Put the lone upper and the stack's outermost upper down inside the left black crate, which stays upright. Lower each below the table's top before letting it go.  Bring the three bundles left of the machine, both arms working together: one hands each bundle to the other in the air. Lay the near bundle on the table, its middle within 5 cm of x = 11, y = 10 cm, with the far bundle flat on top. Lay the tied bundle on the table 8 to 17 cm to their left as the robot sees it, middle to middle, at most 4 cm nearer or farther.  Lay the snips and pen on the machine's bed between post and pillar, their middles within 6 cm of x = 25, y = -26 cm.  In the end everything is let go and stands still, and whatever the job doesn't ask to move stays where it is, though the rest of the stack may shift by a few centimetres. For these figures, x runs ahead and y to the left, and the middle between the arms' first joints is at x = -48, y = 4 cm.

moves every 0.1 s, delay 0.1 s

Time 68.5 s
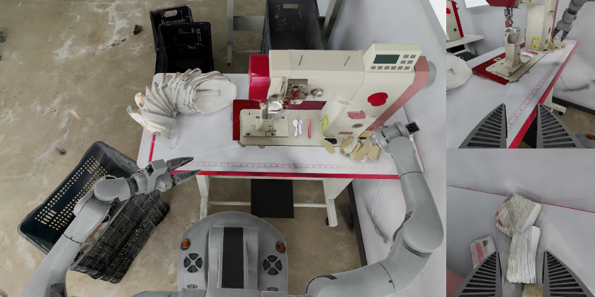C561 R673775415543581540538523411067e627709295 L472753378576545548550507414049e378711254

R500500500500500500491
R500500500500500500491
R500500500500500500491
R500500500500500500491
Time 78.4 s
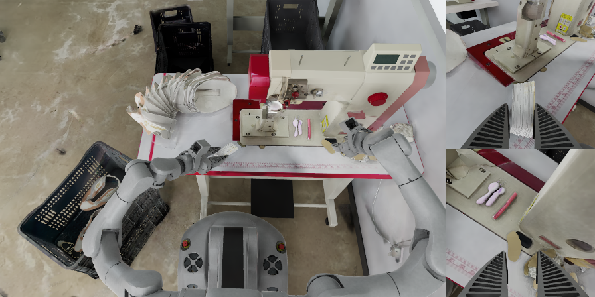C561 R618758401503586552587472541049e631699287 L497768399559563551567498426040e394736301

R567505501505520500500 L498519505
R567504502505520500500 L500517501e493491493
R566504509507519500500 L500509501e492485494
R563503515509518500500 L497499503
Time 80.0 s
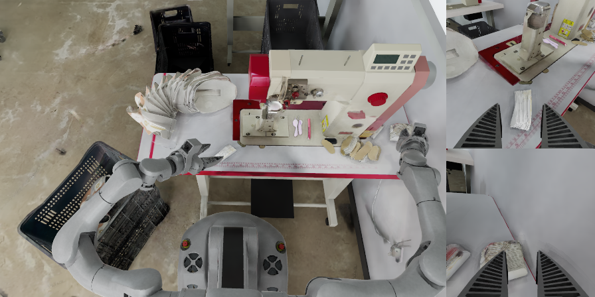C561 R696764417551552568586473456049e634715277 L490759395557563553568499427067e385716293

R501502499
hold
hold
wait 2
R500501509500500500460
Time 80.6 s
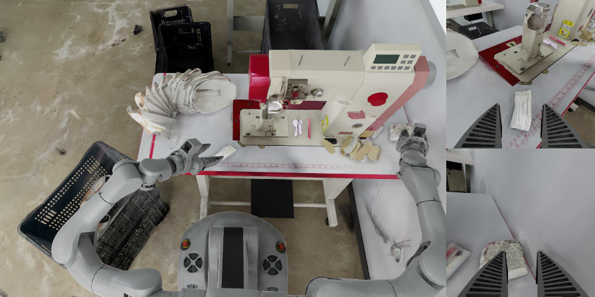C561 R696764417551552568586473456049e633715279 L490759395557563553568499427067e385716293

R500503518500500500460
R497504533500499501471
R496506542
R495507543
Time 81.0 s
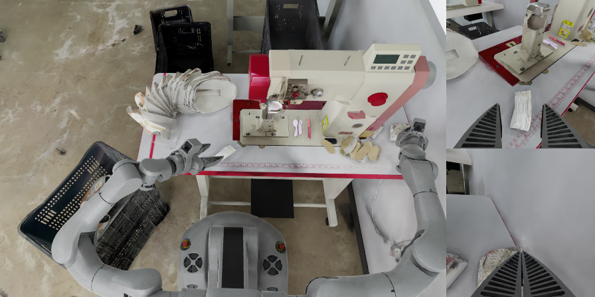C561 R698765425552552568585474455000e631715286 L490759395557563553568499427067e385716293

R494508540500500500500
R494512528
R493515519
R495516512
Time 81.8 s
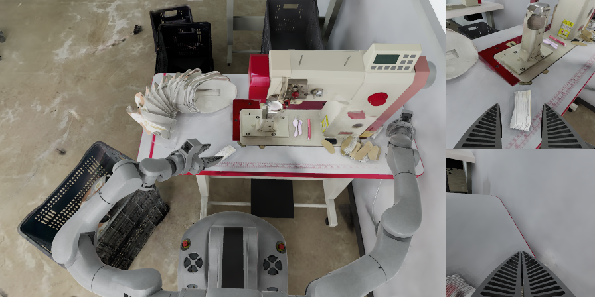C561 R696774438550551570586472458000e623719300 L490759395557563553568499427067e385716293

R496498486499492494500
R496499485499492494500
R496498486500492493500e512504473
R496499487500493493500e510505475
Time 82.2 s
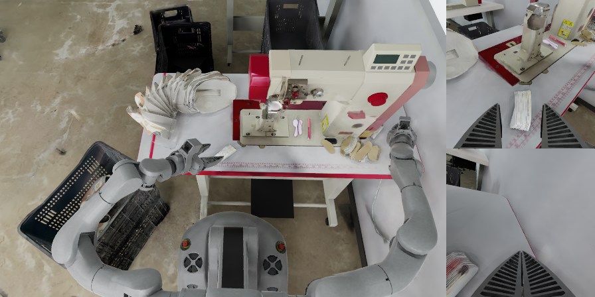C561 R694773433547546575587463468000e629718289 L490759395557563553568499427067e385716293

R497504485499493494500
R496502486499492494500
R497502485499492493500
R498503487499494494500
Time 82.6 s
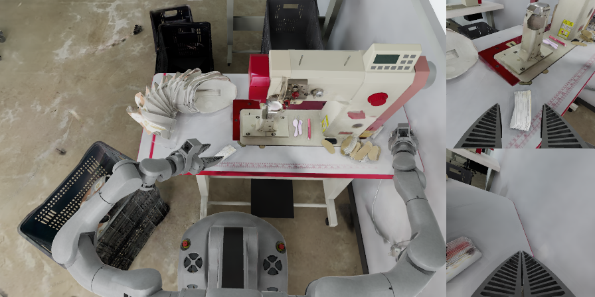C561 R693772429544542579586455477000e632720281 L490759395557563553568499427067e385716293

R498503489498495495500
R497493495498497497500
R497484501
R492473512498503507540
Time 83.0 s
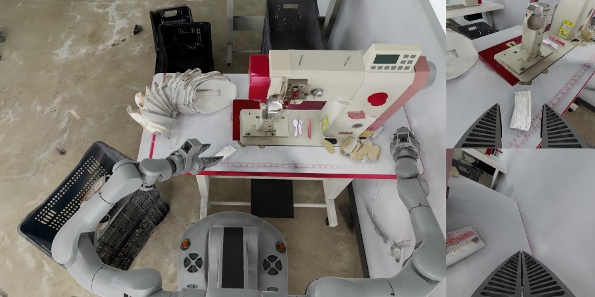C561 R692771426542542581585450482000e633718278 L490759395557563553568499427067e385716293

R487465520498505513540
R486469519497508517540
R491479512496510519540
R494491499496515519540
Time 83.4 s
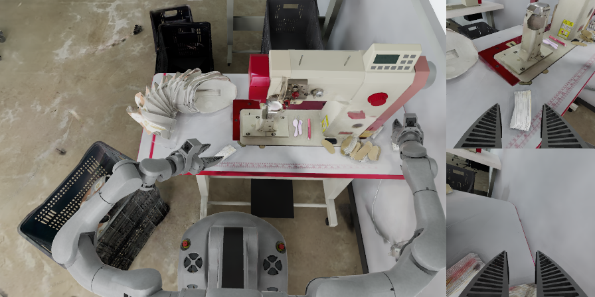C561 R689762430540553575591467474054e631714286 L490759395557563553568499427067e385716293

R496500487497519519540
R498506480499522516530
R501508477500524514516
R501512475499525512505
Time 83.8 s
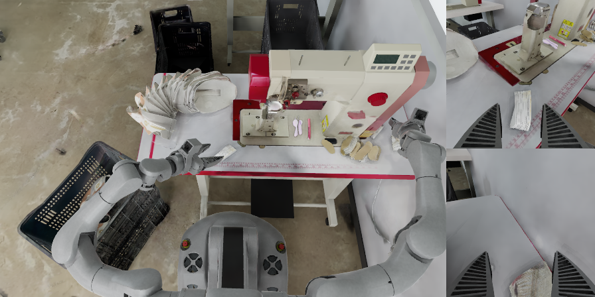C561 R688763423546567559582493444106e628711295 L490759395557563553568499427067e385716293

R503509476500525510500
R502507479501522507500e497509505
R499506482500520505500e496509505
R497512485499514504500
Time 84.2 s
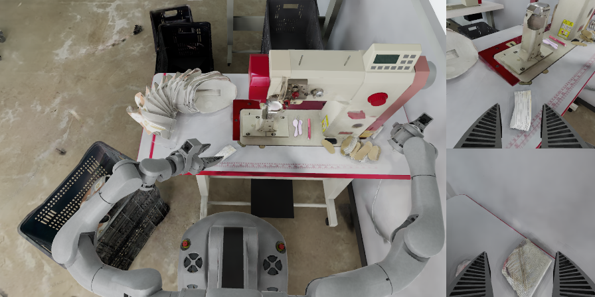C561 R689765414554572544561502421106e627712296 L490759395557563553568499427067e385716293

R495505493500509502500
R497501497500504501500
R497493504
R497494505
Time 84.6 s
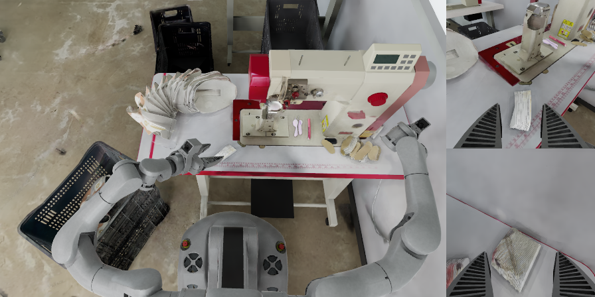C561 R689769410557574536551503414106e626713297 L490759395557563553568499427067e385716293

R497496504
R497497503
R497497503
R498497503
R499498502
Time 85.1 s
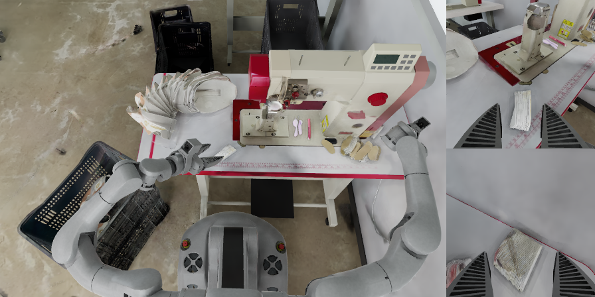C561 R689768411557574537551503414106e626713297 L490759395557563553568499427067e385716293

hold
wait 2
R500501504502504500500
R500503509504508499500
R500503512505509498500
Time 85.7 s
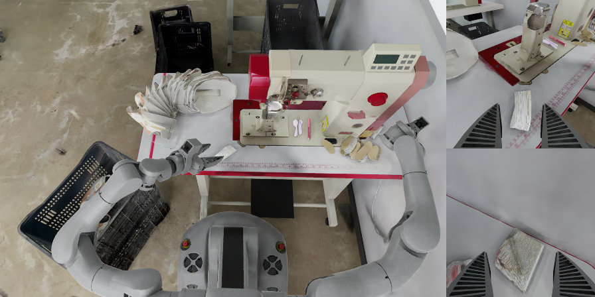C561 R688770412559573535547505412106e625712298 L490759395557563553568499427067e385716293

R500501514506509498500
R502509509503506499500
R503515504
R503517500
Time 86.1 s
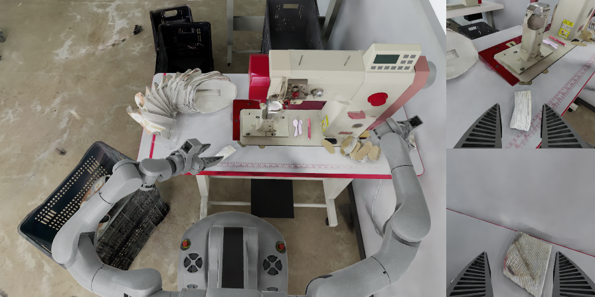C561 R689772417563570534540509409106e623712302 L490759395557563553568499427067e385716293

R502515498
R502510499
R502509498e500495500
R502506498500501500495e501494499
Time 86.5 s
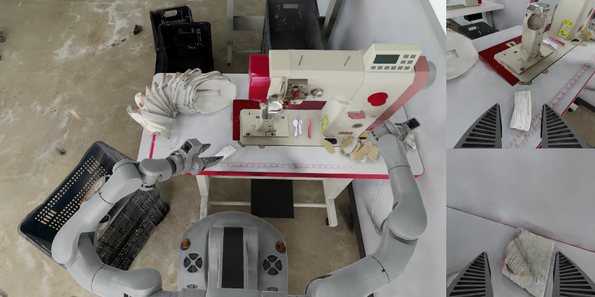C561 R689776416563570534540508409106e623714302 L490759395557563553568499427067e385716293

R500500500500500500500
R500500500500500500504
R500497501500500500505
R500498500
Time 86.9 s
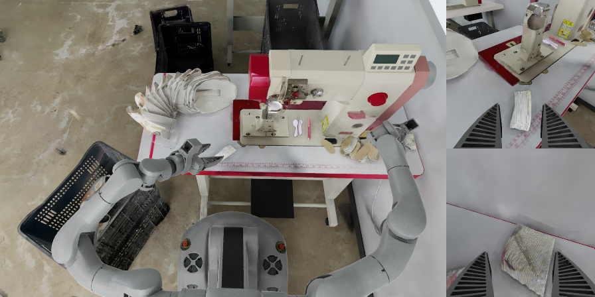C561 R688776417562571534540509409105e623713303 L490759395557563553568499427067e385716293

hold
hold
R502499498
R503498497
R505499496
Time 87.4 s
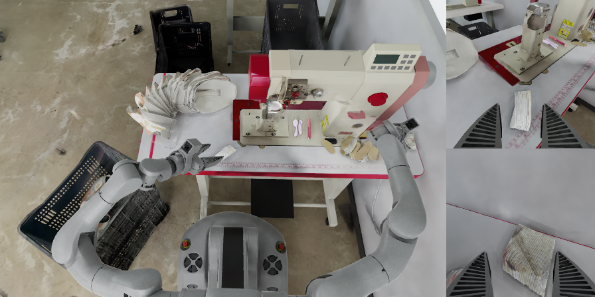C561 R688776417562571534540509409106e623713302 L490759395557563553568499427067e385716293

R506500495
R504500496
R504500497e503493496
R503500498500500499495e502493497
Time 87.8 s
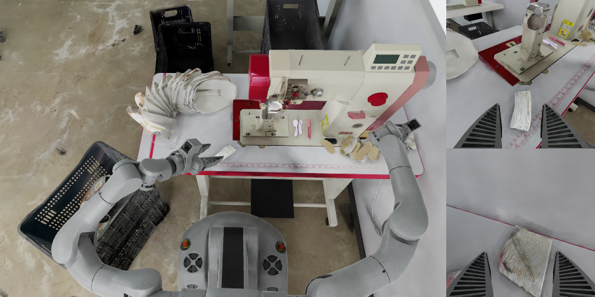C561 R689776415562571533540508409106e623713302 L490759395557563553568499427067e385716293

R500493503502500500495
R499497503501500500491
R501501499500500500491
R501502498500500500491
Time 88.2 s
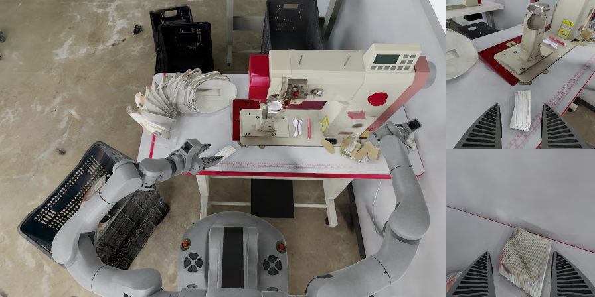C561 R690775416562571534540509409093e624711301 L490759395557563553568499427067e385716293

R501502499500500500491
R502500500500500500491
R501500500500500500491
R499500500500500500491
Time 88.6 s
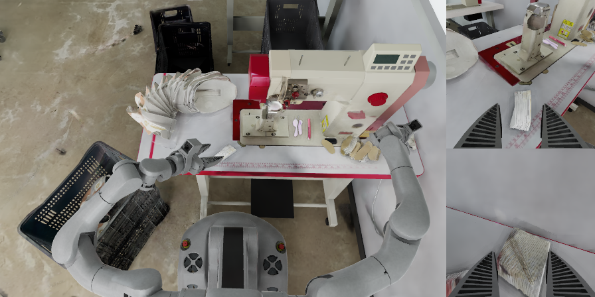C561 R690775415562571534540509409079e624711301 L490759395557563553568499427067e385716293

R499500501500500500491
R499500500500500500491
R500500500500500500491
R500500500500500500491
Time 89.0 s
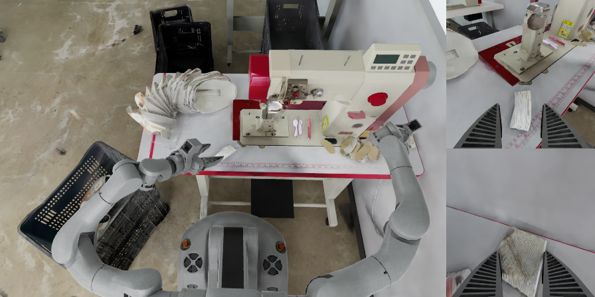C561 R690776416562571534540509409069e624711301 L490759395557563553568499427067e385716293

R500500500500500500495
R500500500500500500495
R500500500500500500495
R500500500500500500505
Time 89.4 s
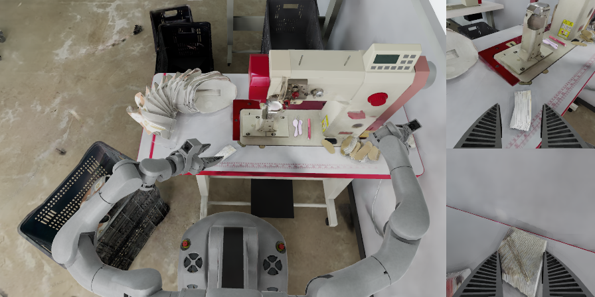C561 R690776416562571534540509409068e624711301 L490759395557563553568499427067e385716293

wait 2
R499490497
R498480495
R495473494499495500500
R492470494497491500500
R490477494495485501500 Le499493499
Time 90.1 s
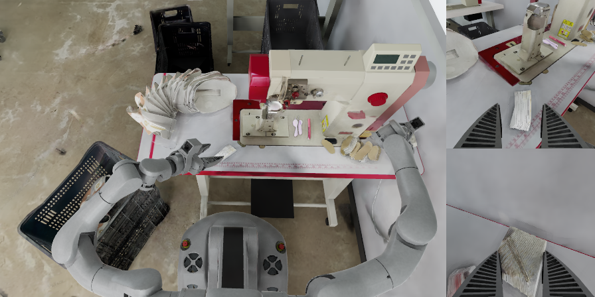C561 R687767413559572536545507411068e626708297 L490759395557563553568499427067e385716293

R488484496494480501500 Le499492498
R485489492493476501500 L500496501
R482491488491473500500
R479491481490473499500
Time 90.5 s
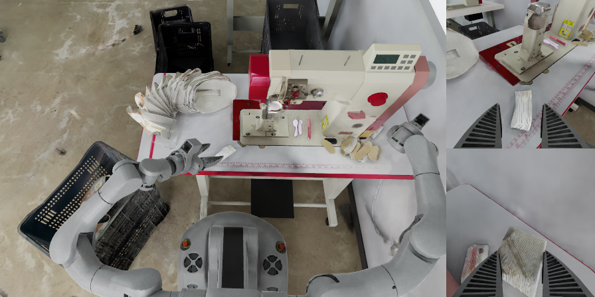C561 R679763411544577546573499432068e629703292 L490759395557563553569499427067e384715292

R477491477490473499500
R473491475490473499500
R469489472490473499500
R464487475491474499500
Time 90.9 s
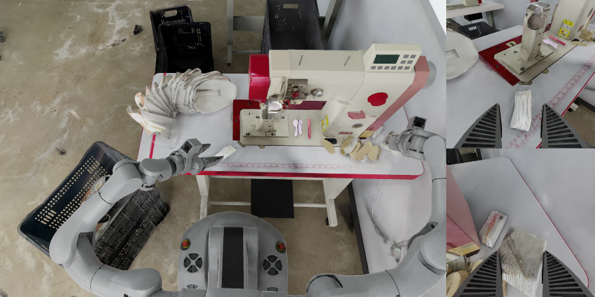C561 R668761400526584548594490467068e630699288 L490759395557563553568499427067e384714292

R460487477492475499500
R452486484494475499500e502486489
R446486488495474499500e502485489
R439478498499473499500
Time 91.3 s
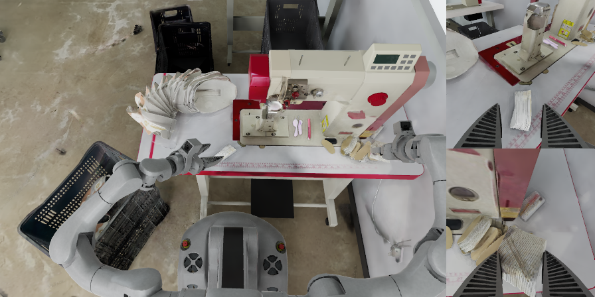C561 R653759392511589545599487500068e631696285 L490759395557563553568499427067e384714293

R432483501499472500500
R432491501499471500500 L510500503502503499540
R432493502501470499500 L520499506505507499540
R432495503502470499500 L532498507508513499521
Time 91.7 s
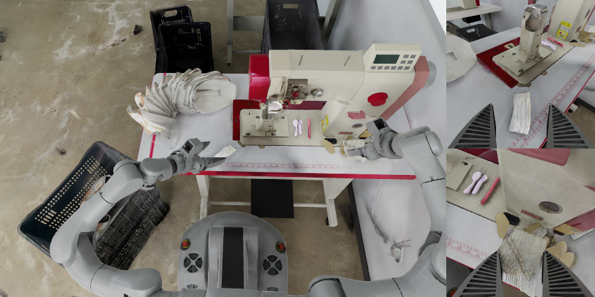C561 R626755392493590543591488540068e631692283 L493759396559561553566500425095e385715294

R432497502503470500500 L541497506511517500500
R435500502504470500500 L541493502512521501500
R436501501505470500500 L538487499514524502500
R438504499506470500500 L530485498515524503500
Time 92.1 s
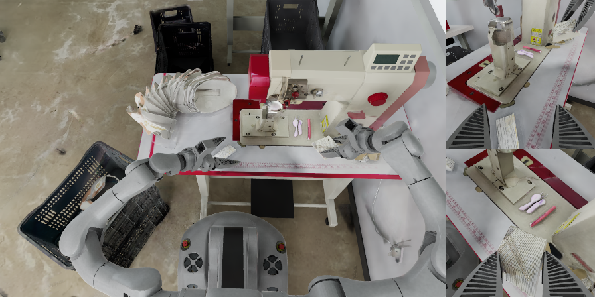C561 R599754393474588540566486574068e631691283 L509758397572554543543514411106e388719299

R440506497507471500500 L526485495515524504500
R441506494507471500500 L521485494516524504500
R441505492508471500500 L519485493516524504500
R443504491509471501500 L516489494514521504500
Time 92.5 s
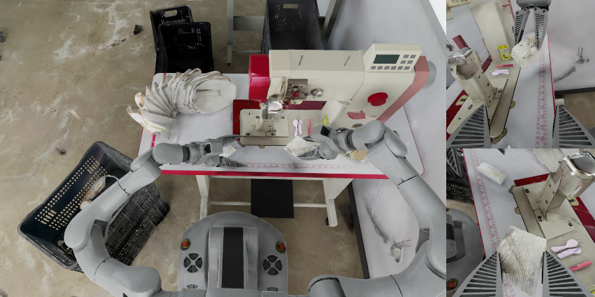C561 R571755393456583534526476593068e630693285 L521753392582551524503538408106e392718305

R444505489509471501500 L514489495512518504500
R452505489509475501500e496510512 L510492497509512503500
R460505490508479501500e496510511 L507493499507508502500e508503509
R472509489504485501500 L503497500503504501500
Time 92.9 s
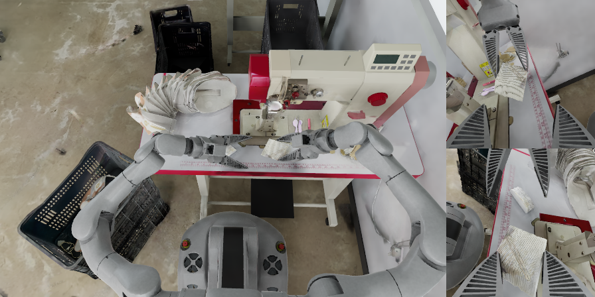C561 R551755390444578526492463593068e629695289 L525750390584553514483550415106e395717310

R480506493503489500500 L502499501
R490502498502495500500 L500501502
R497501500 L499501502
L499501502
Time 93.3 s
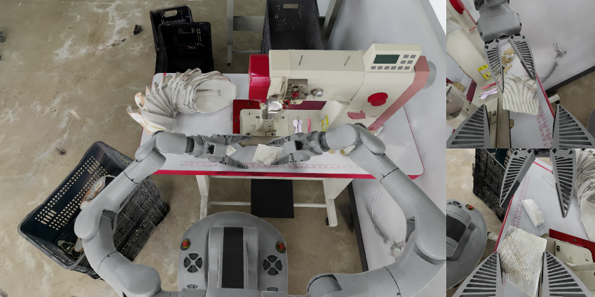C561 R546757388441577523484461591068e628696291 L526749390584552514482550415106e396718311

L499501502
hold
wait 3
L507503502
L513507503
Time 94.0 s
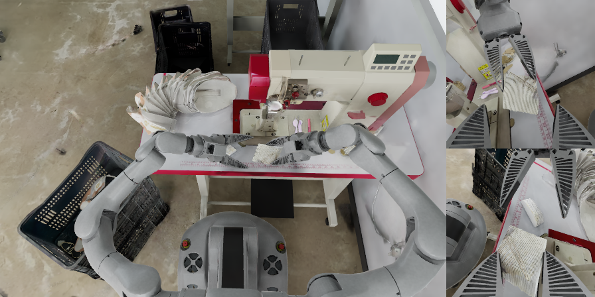C561 R546757389441577523484461591068e628696291 L526750390584552514482551416106e397719312

L519511503
L522513505
L519510504
L515507503
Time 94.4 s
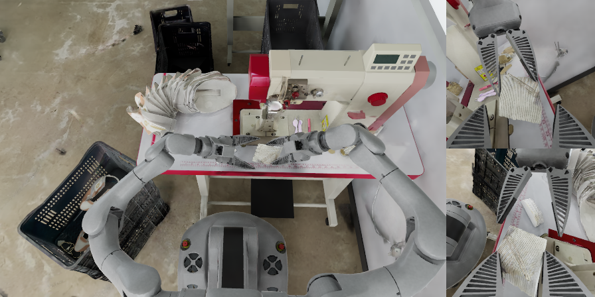C561 R546757389441577523484461591068e628696291 L533754391584552514482551416106e400721315

L508504502499500500460
L503501501499500500460
L500500501500500501460
L500500501500500501460
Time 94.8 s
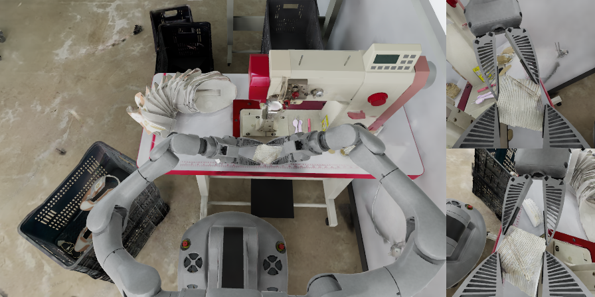C561 R546757389441577523484461591068e628696291 L536756392584552513482550415072e402722317

L500500501500500500460
L500500500500499500460
hold
hold
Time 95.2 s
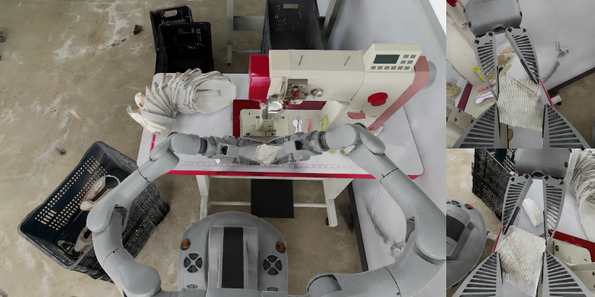C561 R546757389441577524484460590068e628696291 L536756392584553514482550415072e403722317

hold
hold
R500500500500499500533
R500500500500499500533
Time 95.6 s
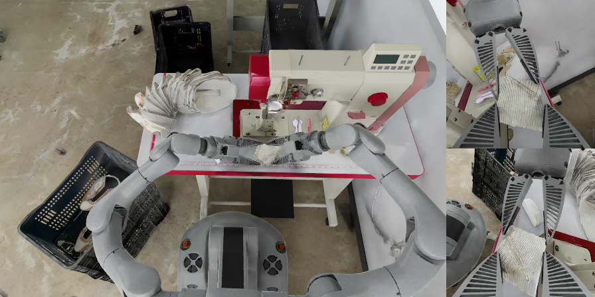C561 R546757389441577523484461591082e628696291 L536756392584553514483550415072e402721317

R500500501501500500518
hold
hold
R501500502
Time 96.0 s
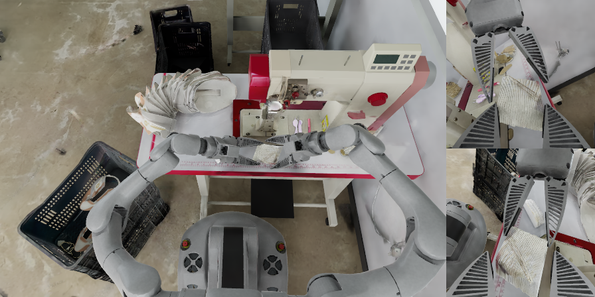C561 R545757388441577523484460590098e628696291 L536756392584553514483550415072e402721317

hold
R507492499 L491495499
R512484496 L483491497
R518482499499502500512 L471497501495494499490
R522483502499504499512 L462504504491488498490
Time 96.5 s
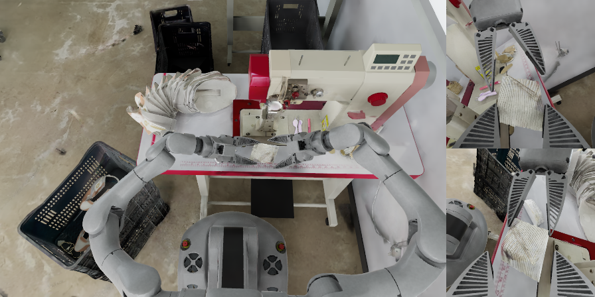C561 R550753388441578523484461591104e629696290 L530753392584552515486548413072e398720312

R526495509497510498506 L447512508487482498490
R529506516496515497500 L438515508485479497490
R541516519493521495500 L432519508484477498490e476497458
R551518520492524495500 L430521507484477498490e480495459
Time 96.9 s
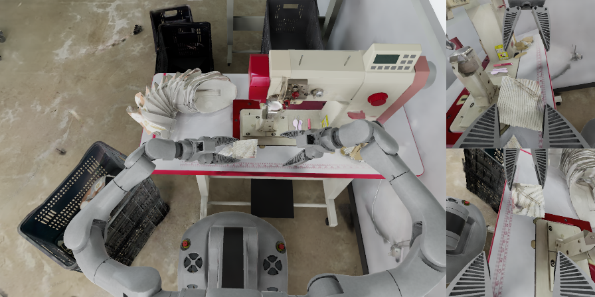C561 R560753391448581528498466594108e630695288 L510755396581552527510533406072e389718301

R558516516493525495500 L432525502483477498490
R561515512493525496500 L430523502484477499490
R564511508493524497500 L433520500486478500490
R565510505493523498500 L437518498487480500490e493490469
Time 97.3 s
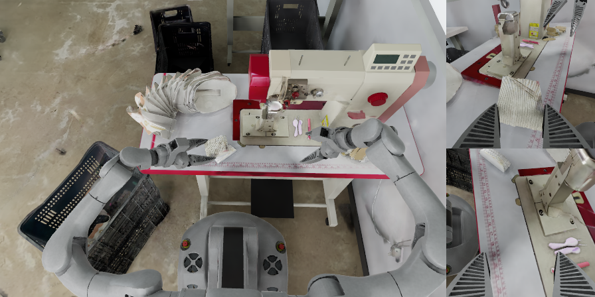C561 R588761396467588534533477591108e630695287 L479761399571557542545508411072e382712285

R565507502494522499500 L450516495489485501490e496499478
R565506501495521499500 L464527490489488501490
R565504502497520500500 L481526496494493501490
R566503503498519501500 L492529501497497501490e500521501
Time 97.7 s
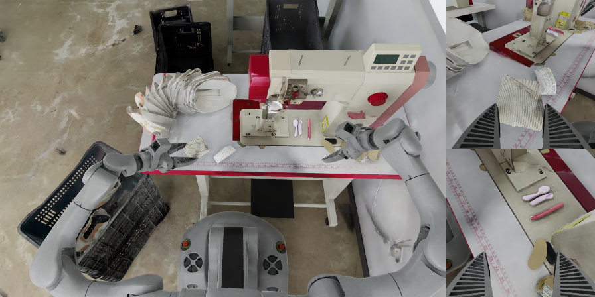C561 R614763397478590537559482579108e631695285 L463767397562563546560500420072e380711277

R566502503499518501500 L499523502e500530504
R566502503500518501500 L504522499
R564502507503516502500 L503513499
R564500512506515502500 L501504501
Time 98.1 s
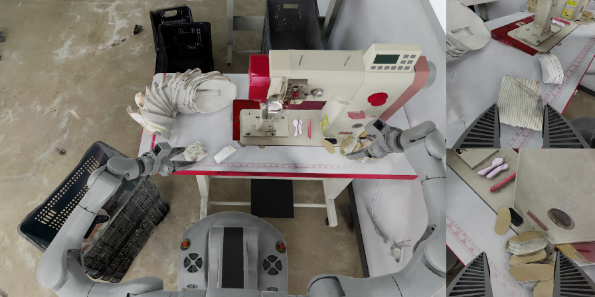C561 R637762398486590542575482564108e631697285 L463774398562563546561499420072e380717278

R560500519511514502500 L500500502501500500528e501519501
R559501524514513502500 L499500502501500500528e502522502
R554504528518512502500 L501494495499500498525
R550506531521512502500 L496483494
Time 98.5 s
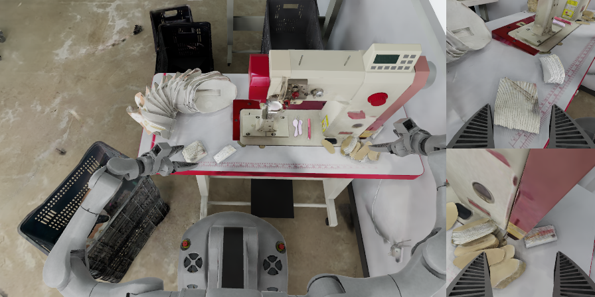C561 R663761407494580560586473544108e632701283 L463773398562563547561499420096e381721277

R533507526519510503500 L488472492
R520507522517508503500 L486468489e499500494
R507505517513505502500 L486475490e499505496
R503505511508503501500 L490481492
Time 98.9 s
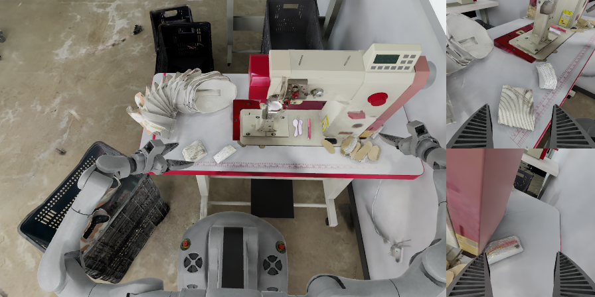C561 R676761419503561580591466523108e633709278 L459762395562563546560499420098e380718275

R499503506504501501500 L493490497
R498503502 L496499499
R498501500 L498500500
R498500500 L498500500
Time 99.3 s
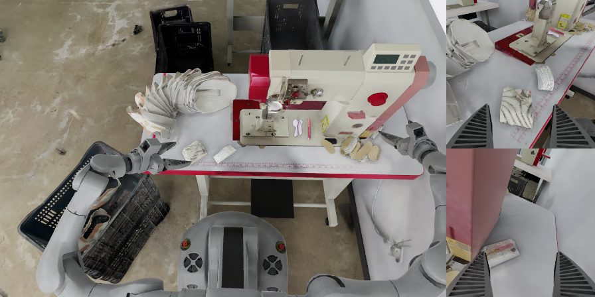C561 R676762421504556582592466519108e634711276 L458758393562563546560499420098e380718274

L498500500
L498499500
L498500501
hold
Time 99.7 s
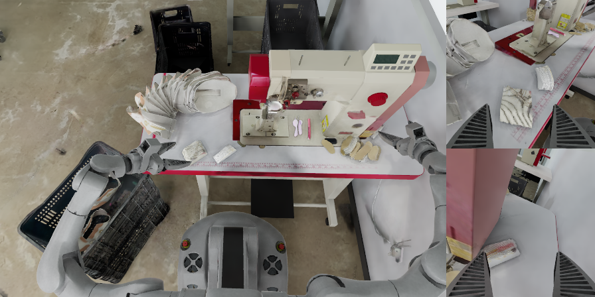C561 R676762421504556582592466519108e634711276 L457758393562563547561499421098e380718274

hold
hold
hold
R500501510502500500500
R499502519503500499500
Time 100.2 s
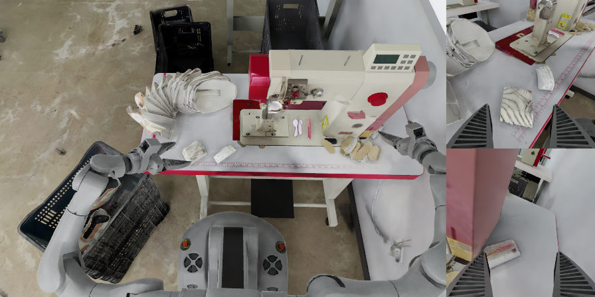C561 R676762422503555583592466519108e633711277 L457758393562563547561499421098e380718274

R499506531504499497500
R498508540505498497500
R497511540505498496500
R495514537504498496500
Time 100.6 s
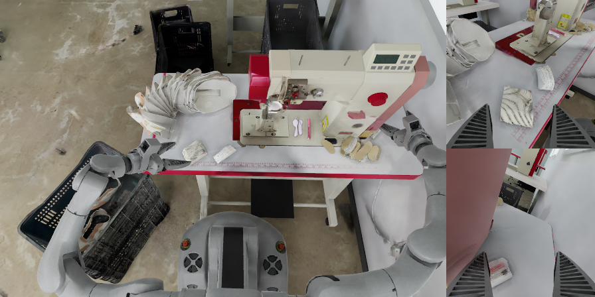C561 R677761438505547588591461516108e630714288 L457758393562563547561499421098e380718274

R494519524502498498500
R492524513
R494523506
R494520504
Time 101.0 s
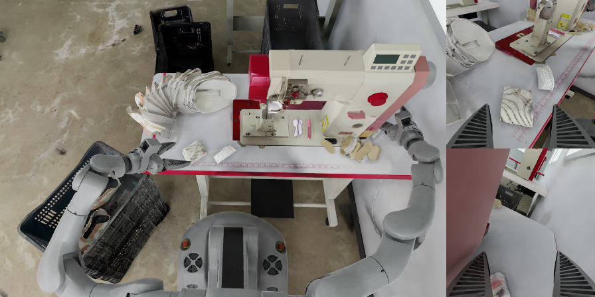C561 R676767445504545589590460516108e625719297 L457758393562563547561499421098e380718274

R502512496
R509505489499500499500
R516500484500502498500
R518498482500502497500
